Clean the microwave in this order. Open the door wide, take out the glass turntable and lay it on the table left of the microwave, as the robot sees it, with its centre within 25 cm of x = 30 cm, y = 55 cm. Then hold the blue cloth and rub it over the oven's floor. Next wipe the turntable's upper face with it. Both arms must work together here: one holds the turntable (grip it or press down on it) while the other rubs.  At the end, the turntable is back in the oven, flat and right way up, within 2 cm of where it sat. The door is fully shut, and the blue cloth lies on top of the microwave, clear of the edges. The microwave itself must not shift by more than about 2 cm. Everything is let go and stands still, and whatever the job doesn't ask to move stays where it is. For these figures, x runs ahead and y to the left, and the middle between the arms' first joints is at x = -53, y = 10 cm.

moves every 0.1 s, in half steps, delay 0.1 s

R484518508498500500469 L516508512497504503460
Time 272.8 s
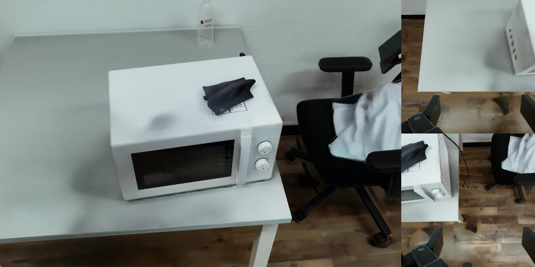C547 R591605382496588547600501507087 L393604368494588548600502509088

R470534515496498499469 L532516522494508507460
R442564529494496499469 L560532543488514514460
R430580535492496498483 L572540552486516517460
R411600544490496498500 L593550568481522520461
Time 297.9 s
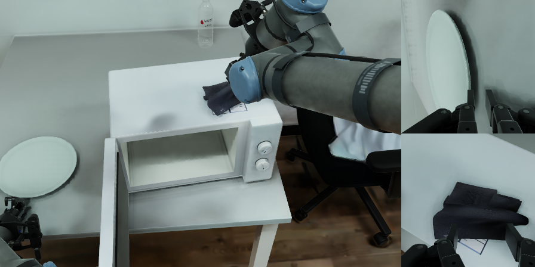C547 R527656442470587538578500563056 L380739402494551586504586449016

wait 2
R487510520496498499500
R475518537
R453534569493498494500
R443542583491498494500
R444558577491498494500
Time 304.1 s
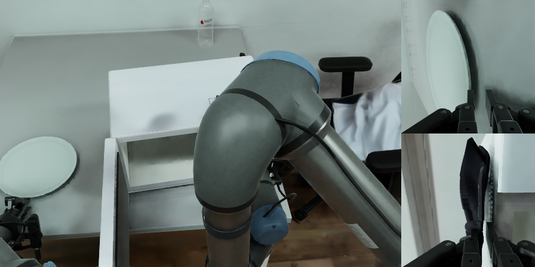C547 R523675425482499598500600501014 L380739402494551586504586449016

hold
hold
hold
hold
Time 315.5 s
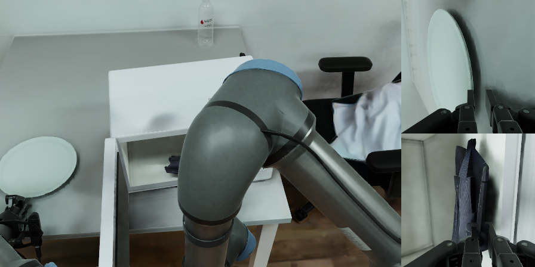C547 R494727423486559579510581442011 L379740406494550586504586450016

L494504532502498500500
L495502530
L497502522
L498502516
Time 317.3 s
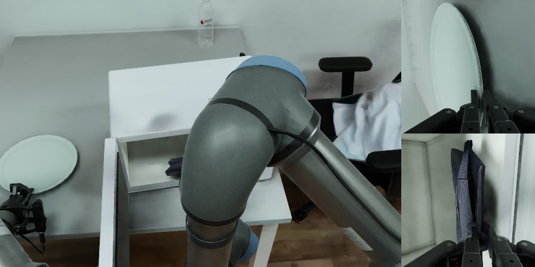C547 R495722419486559579510581442011 L378740414493550587504587451008

R528436394519496505490 L500500500500500500493
R536448377525492506490 L500500500500500500493
R549436374529490507490 L499484504
R555418392526486504490 L499468506498500500493
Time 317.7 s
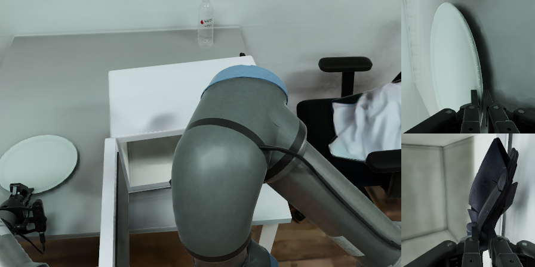C547 R501712399481547586510588454011 L378740414493550587504587451008

R559384434517486504490 L500454508496500499493
R559370467510484502490 L500452508494500499494
R558354498503484503490 L499446512494502501494
R559356504504482501490 L498442516494502501494
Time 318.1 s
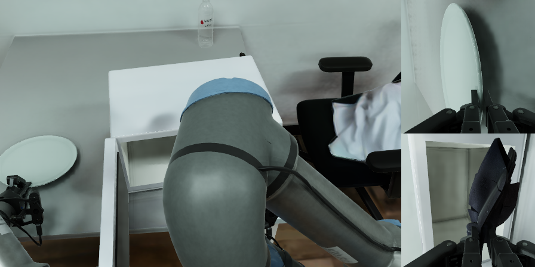C547 R511689390472540587512592462011 L378732416494553585505585448007

R559354510502482500490 L499436522494500501494
R559354512502480500490 L500436527492500500494
R560360531501472502490 L498430533490500500494
R561366546503464503490 L497428538490500500494
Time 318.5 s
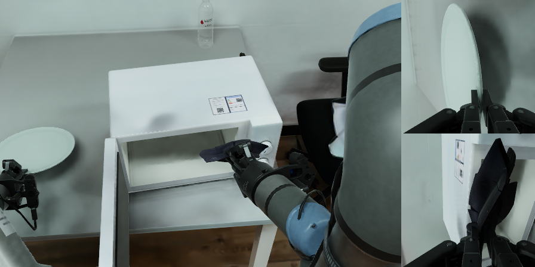C547 R522664392460539583517592465011 L378721420494557582504582443007

R554400573502456500490 L497424547490500500494
R535436558502466500490 L498450533494500501494
R531458575500460500490 L497450536492500500494
R519470548502472500490 L497474520
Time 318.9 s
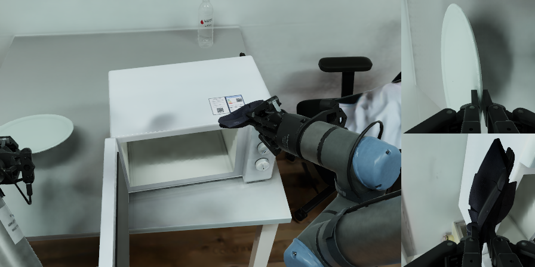C547 R529651402443538573523593470011 L377711426494561579505579439007

R531474586502458500490 L497442530
R522492596500448500490 L496434524496500501493
R535492636500432500490 L497408522
R529498628500430500490 L499412512
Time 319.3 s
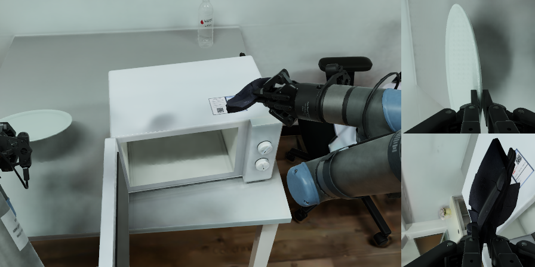C547 R534647421422538550532593479011 L377700431494565576505576436008

R528500622502436500490 L500432502
R528500616501442502490 L500450502
R522498596500452502490 L500476502
R519498583500460500490 L500488502
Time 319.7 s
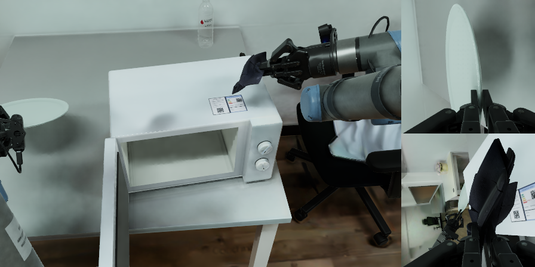C547 R539647442409537518536593492011 L377690431494565576505576436008

R512500554500472500490
R511500540502480500490
R506500518502490500490
R502498509
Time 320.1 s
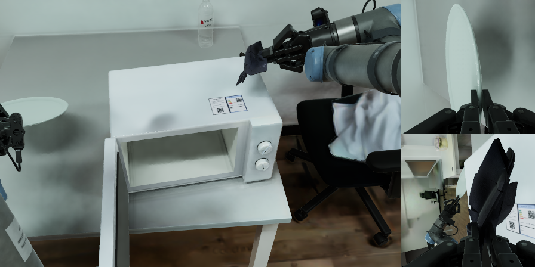C547 R540647449407537505537593498011 L377690432494565576505576436008

hold
hold
hold
hold
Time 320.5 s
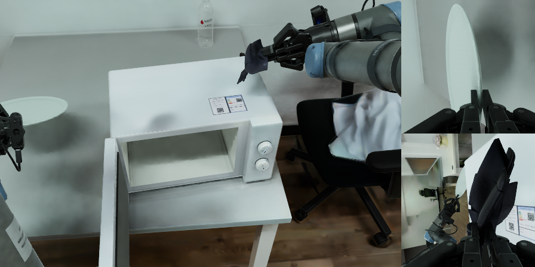C547 R541647450407537504537593499011 L377690432494564576505577436008

L500478498
L503456495
L506420491
L507406489
L509376488
